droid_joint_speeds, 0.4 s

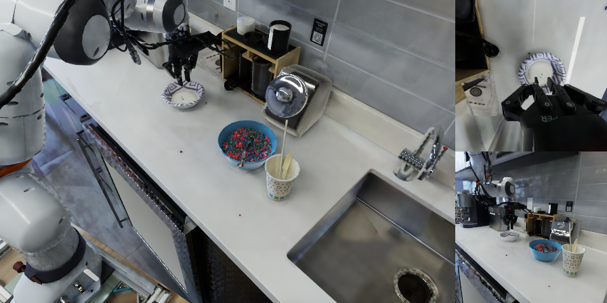R joints -5 22 17 -102 -10 124 -61, 638 102 84, 0 -3 -100, -97 25 -1, 30. Camera -76 -512 741, 57 35 -74, 52 -85 0

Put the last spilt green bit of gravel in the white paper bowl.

[-0.21, 0.04, 0.02, 0.13, 0.04, -0.09, -0.74, 0.66]
